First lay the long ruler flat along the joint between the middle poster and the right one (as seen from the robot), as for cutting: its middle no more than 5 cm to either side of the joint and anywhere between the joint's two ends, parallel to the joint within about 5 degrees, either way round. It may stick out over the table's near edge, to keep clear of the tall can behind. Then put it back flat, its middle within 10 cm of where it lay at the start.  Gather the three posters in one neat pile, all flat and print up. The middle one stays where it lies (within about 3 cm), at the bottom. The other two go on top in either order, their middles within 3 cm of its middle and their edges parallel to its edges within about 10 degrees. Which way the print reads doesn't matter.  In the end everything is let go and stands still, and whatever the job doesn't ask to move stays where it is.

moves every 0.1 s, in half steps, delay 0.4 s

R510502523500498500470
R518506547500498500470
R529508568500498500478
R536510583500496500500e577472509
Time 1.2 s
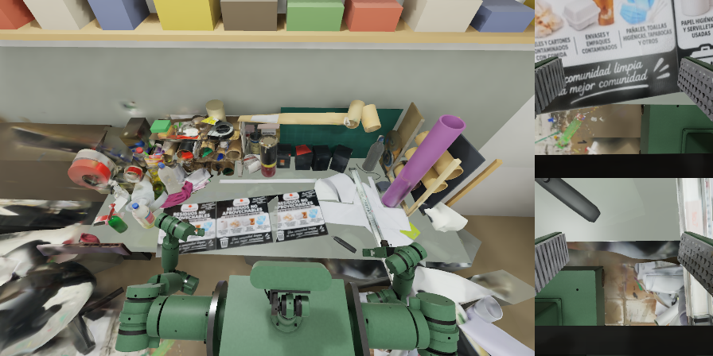C551 R618773349500595532600502496085e624761300 L404774374502596528600498499087e397757318

R539510588500496497506e584464512
R544512587499496496500
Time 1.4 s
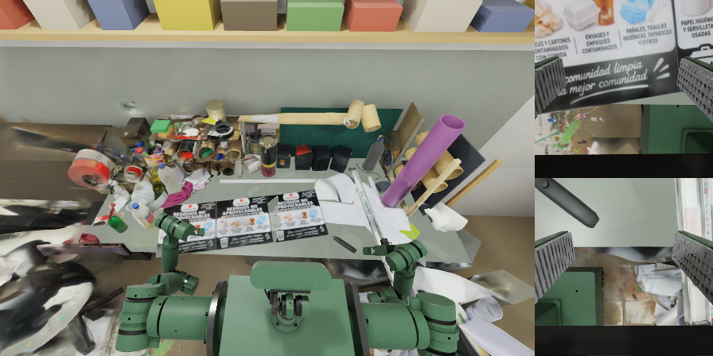C551 R619774353499595532600502496069e626761301 L404774374502596528600498499087e397757318

R539510588
R539510591500496500500e549458525
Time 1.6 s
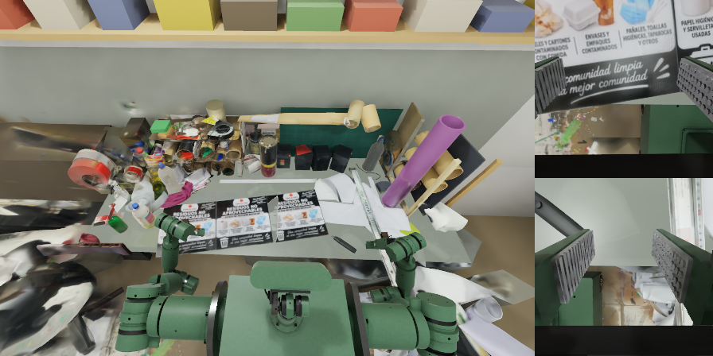C551 R622775361499595532600502498051e631759302 L404774374502596528600498499087e397757318

R538510589e555452523
R544510587499496498500
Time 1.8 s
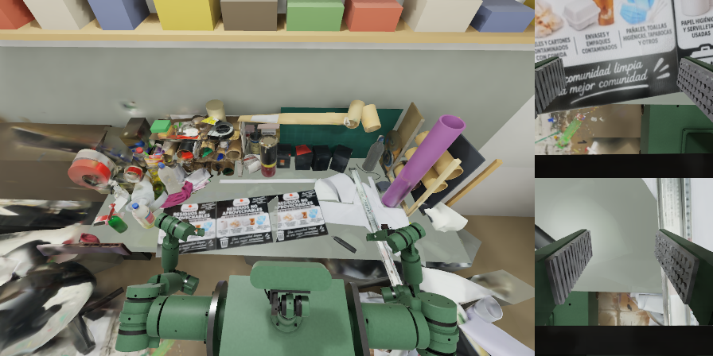C551 R627776372499595532600501500053e639755304 L404774374502596528600498499087e397757318

R540510593
R538510589502496499500
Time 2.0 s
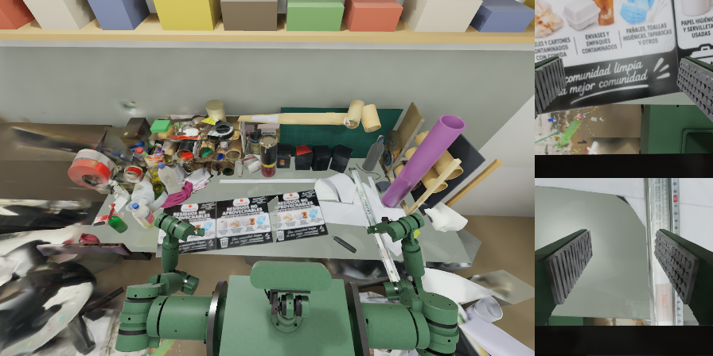C551 R631777382499595532600501501053e642751307 L404774374502596528600498499087e397757318

R529506571e542442523
R527504555499498498500e546438518
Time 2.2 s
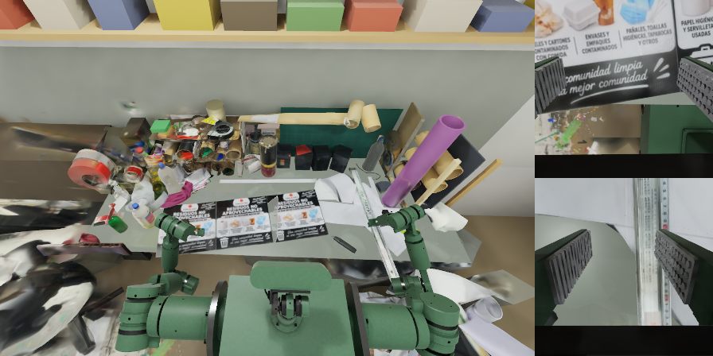C551 R635779392498595532600501503053e647746310 L404774374502596528600498499087e397757318

R518502527
R508498504
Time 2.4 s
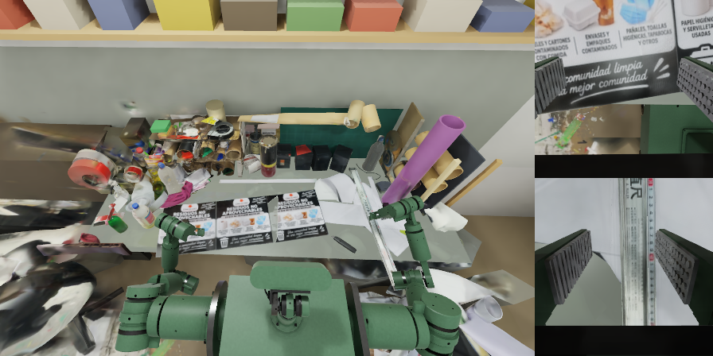C551 R639780402498595532600501505053e649741314 L404774374502596528600498499087e397757318

hold
hold
